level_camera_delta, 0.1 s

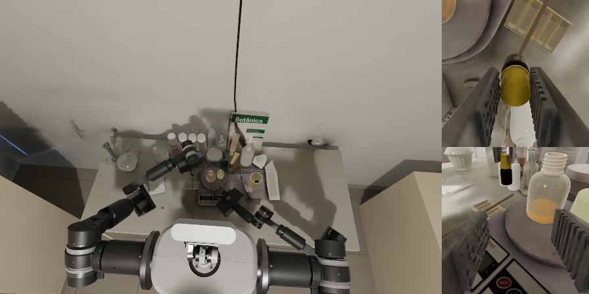R -2 1317 491, -67 28 69, 72 -1 70, 45. L -147 1304 607, -1 100 0, -87 0 -49, 21. Camera 1415, 1 86 50, 100 -1 0

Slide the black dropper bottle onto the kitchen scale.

R490511483501504503501 L500500500500500500487
